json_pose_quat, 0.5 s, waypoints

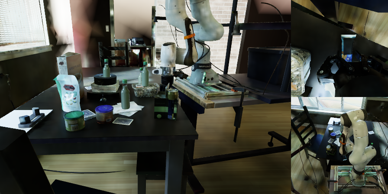R 285 137 14, 0 1 -100, -20 98 1, 65. Camera 649 1162 402, -21 -93 -32, -98 22 0
{"arm": {"position": [0.285, 0.137, 0.014], "rotation": [0.002, -0.099, 0.995, 0.003], "gripper": 0.065}}

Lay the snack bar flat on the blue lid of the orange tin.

{"arm": {"position": [0.286, 0.135, 0.013], "gripper": 0.021}}
